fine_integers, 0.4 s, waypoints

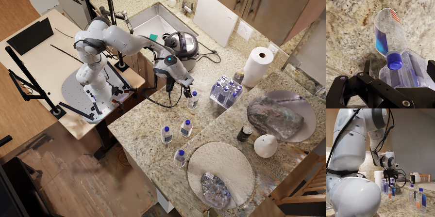R 329 -551 351, 26 -33 -91, 79 61 1, 88. Camera -447 -997 1784, 35 31 -89, 67 -74 0
32910,-55091,35087,12138,24560,-2538,8794

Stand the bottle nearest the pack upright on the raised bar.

34256,-57036,32177,12066,24512,-2728,8800
